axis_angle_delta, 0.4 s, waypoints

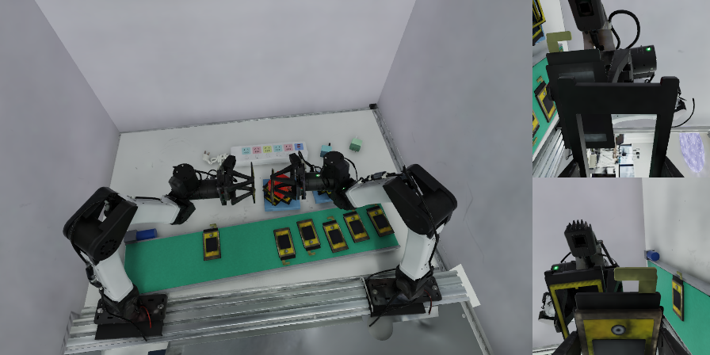R 308 -46 184, 10 99 -10, -10 -9 -99, 55. L 280 33 221, 1 -100 0, 0 0 100, 57. Camera -180 -6 967, 55 -1 -84, -6 -100 -3

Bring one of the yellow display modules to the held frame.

right position: -0.9 1.1 2.8; rotation: 0.55 -0.72 0.42 5.9; gripper: 3.9
left position: -0.5 -1.8 -0.3; rotation: 0.66 -0.59 -0.47 0.8; gripper: 4.1
